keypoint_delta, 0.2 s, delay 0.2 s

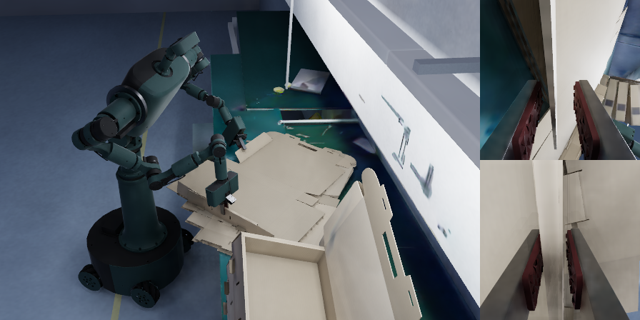R -62 1209 1409, 6 100 -4, -62 0 -79, 13. L 14 1223 1886, 42 49 -77, 41 -86 -32, 19. Camera 1277, 0 56 83, 100 0 0

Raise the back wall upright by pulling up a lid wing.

R500500500493500489508500509 L500500500492516506508484494
